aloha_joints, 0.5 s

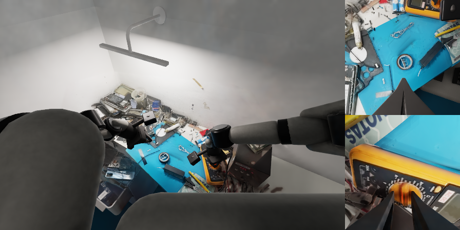R joints -50 30 -89 -91 -18 44 -62, 389 -121 46, -13 -19 -97, 93 30 -19, 23. L joints -13 78 -34 -130 26 25 -36, 422 156 174, 19 -58 -79, -95 -31 0, 0. Torso joints 720. Base. Camera 65 61 680, 70 0 -71, 1 -100 0
[-0.227, 1.362, -0.589, -2.275, 0.451, 0.433, -0.620, 0.00, -0.871, 0.519, -1.552, -1.595, -0.312, 0.765, -1.075, 0.25, 0.720, 0.000, 0.000, 0.000]

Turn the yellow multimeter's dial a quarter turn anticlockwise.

[-0.227, 1.362, -0.589, -2.275, 0.451, 0.433, -0.620, 0.00, -0.870, 0.518, -1.549, -1.592, -0.312, 0.765, -1.073, 0.00, 0.720, 0.000, 0.000, 0.000]
